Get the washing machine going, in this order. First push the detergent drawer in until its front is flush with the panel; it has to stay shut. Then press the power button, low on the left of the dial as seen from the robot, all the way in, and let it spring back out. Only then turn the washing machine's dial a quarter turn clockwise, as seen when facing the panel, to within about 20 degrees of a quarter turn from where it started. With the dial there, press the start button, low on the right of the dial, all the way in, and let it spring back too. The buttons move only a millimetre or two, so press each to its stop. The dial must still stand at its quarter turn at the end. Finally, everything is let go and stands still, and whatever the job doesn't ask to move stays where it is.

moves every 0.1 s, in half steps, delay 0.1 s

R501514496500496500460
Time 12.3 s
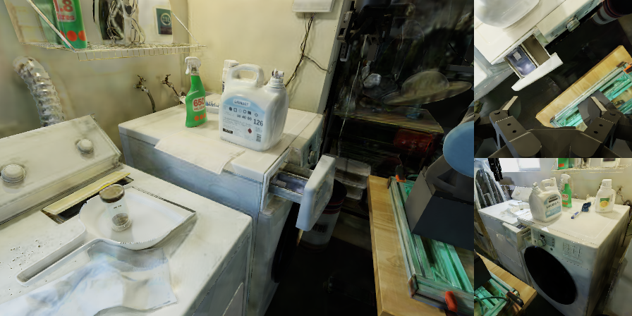C529 R577515409500600497592501538085

R503530492500492500460
R508572479502478500460
R510612467502468502490
R514656454504454503460
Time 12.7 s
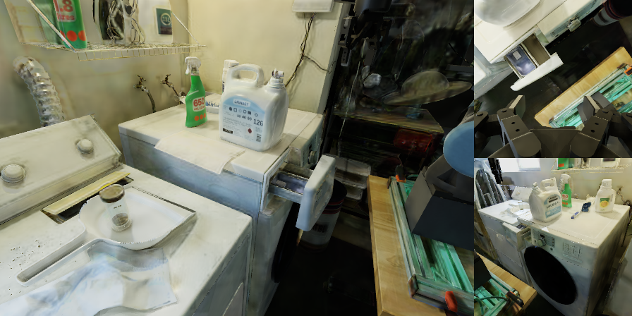C529 R577520408499600498590501543059

R518688444504446503460
R521708439506440503460
R524720433506436503460
R524724433506434503463
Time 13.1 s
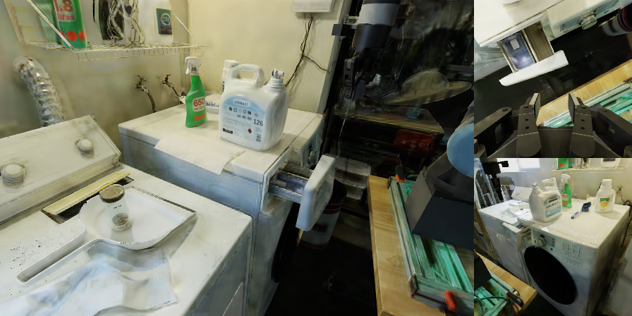C529 R579542402498600500578502562024

R524726431506434501476
R521722439504442501490
R519716446504448501495
R510702463502464500500
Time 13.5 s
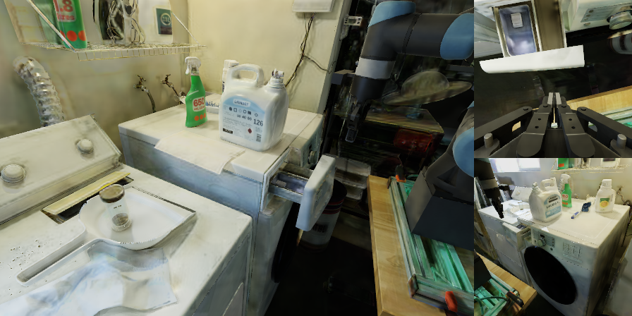C529 R580569395497600502559501580001

R504690476502476500500
R487648494500486500500
R470610509500492498499
R454570521500496500499
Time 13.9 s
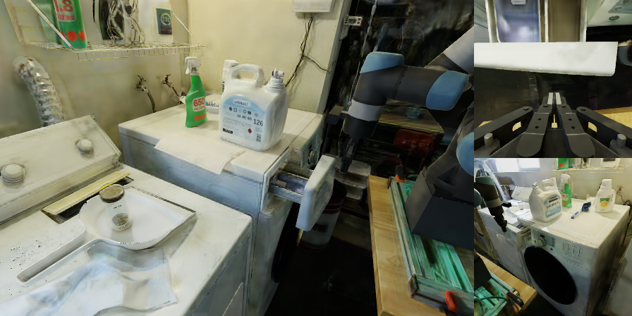C529 R579590393496600502551500586001

R440542530501498504499
R426524540508500514499
R415514544514500523499
R408508549519500532499
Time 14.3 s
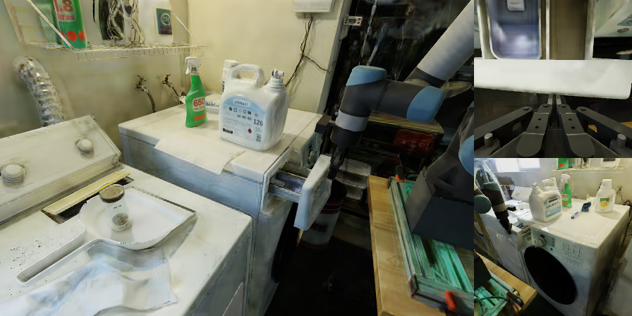C529 R572595397493600504551500586001

R402506550522500536499
R402504550522500538499
R404504549522500538499
R420500543515500529499
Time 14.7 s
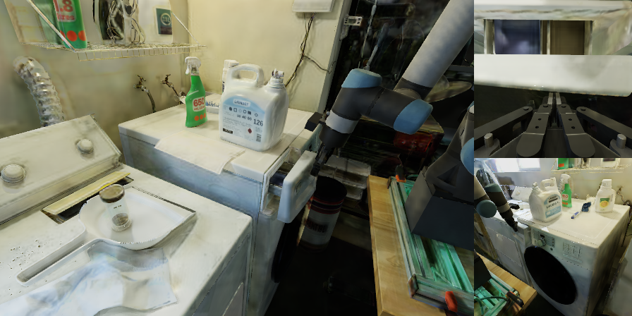C529 R560595404478597513551500586001

R433496535511500520499
R451490528504500511499
R461486524
R473486518
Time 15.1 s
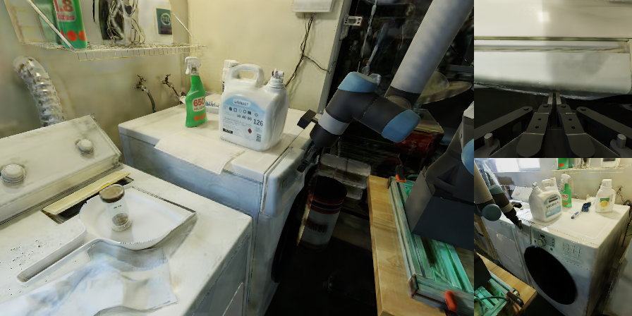C529 R552595408471594517551500586001

R481488515
R486488512
R488488510
R488488510
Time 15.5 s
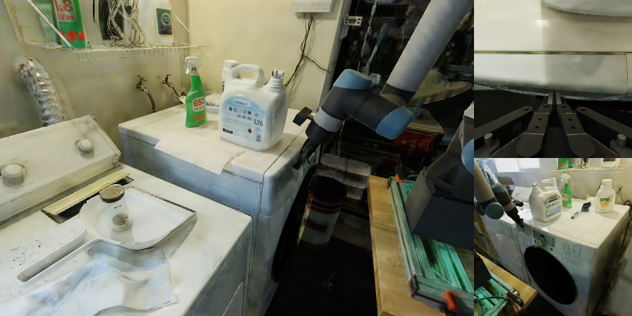C529 R550594410470594517551501586001

R490488510
R490490509
R492490509
R492490509
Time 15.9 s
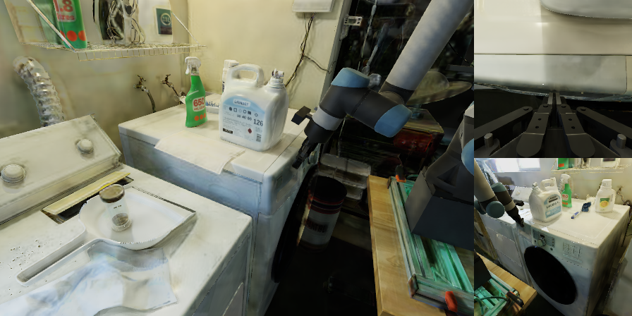C529 R550593410471594516551501586001

R492490509
R492490509
R492490509
R492492509
R492492509
R492492509
R492492509
R492492509
R492492509
R492492509
R503496505506500503499
R516500501506500503499
R537514506512498502499
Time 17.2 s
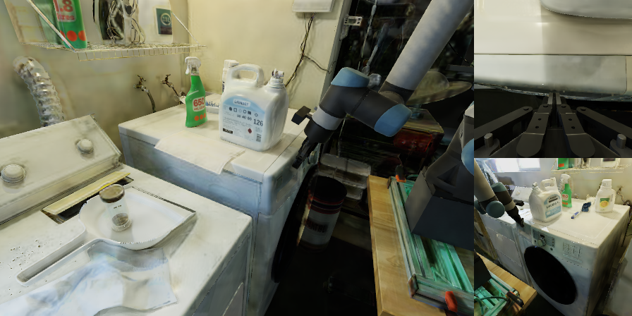C529 R550593410471594517551500586001

R559530512514498500499
R575552537521496497499
R583568559525496496499
R586580578529494497499
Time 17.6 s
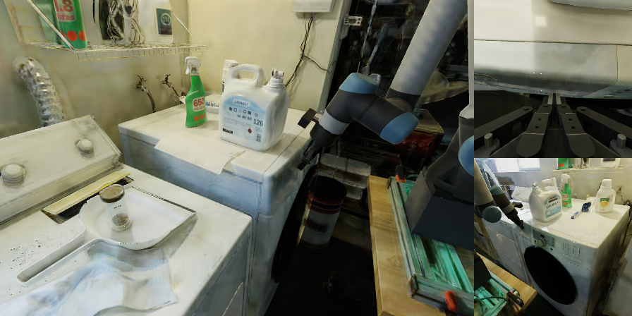C529 R556597413470593523550495587001

R588586588531494495499
R588588592531494495499
R586588592531494495499
R565572580525496496499
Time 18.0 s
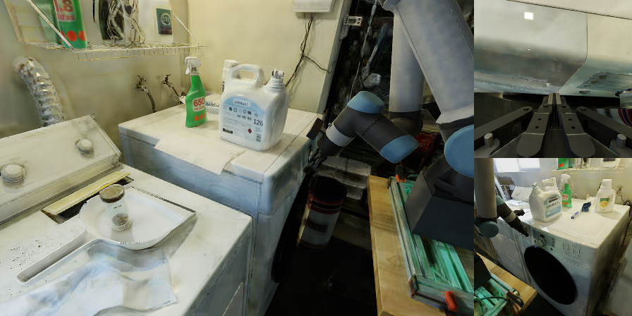C529 R566608424470589534547483587001

R545558569519496497499
R522534550513498498499
R506518536506498499499
R498506522
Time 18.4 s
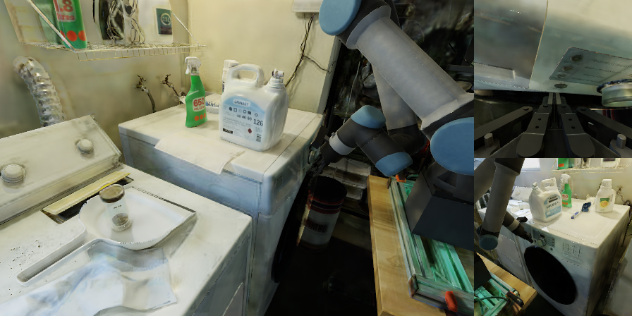C529 R571614432471586541546475585001

R496502513
R497500508
R495498505
R495496505
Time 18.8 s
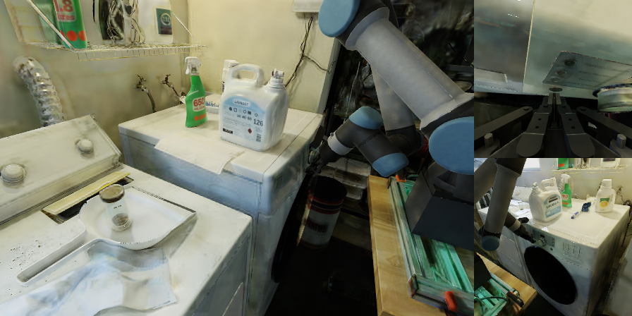C529 R570614434471586541545475586001

R495496503
R495494505
R493494505
R493494505
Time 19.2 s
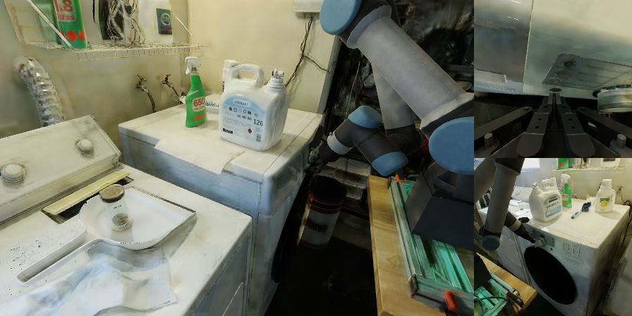C529 R570614434471587540545475586001

R493494505
R493494505
R493494505
R493494505
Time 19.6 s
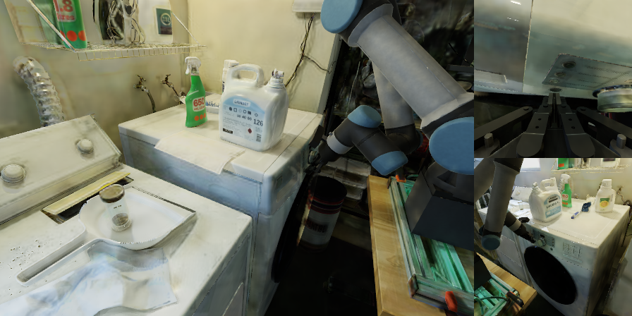C529 R570614434472587540545475586001

R493494505
R493494505
R493494505
R493494505
R493494505
R493494505
R493494505
R493494505
R506492499
R519490493
R542482493502500500540
R562476494502500500540
R571468510500500500540
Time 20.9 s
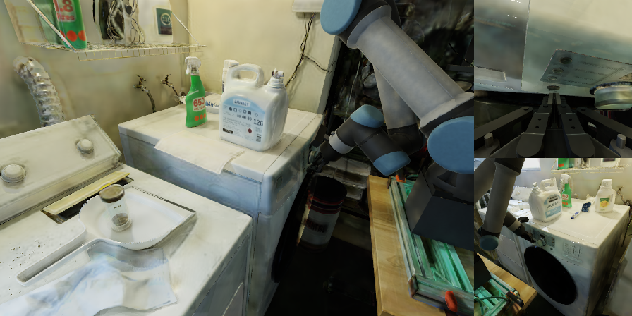C529 R573612434471586541545475585001

R574462529500500500540
R569462548500500500540
R563464561500500500536
R549470567500500502522
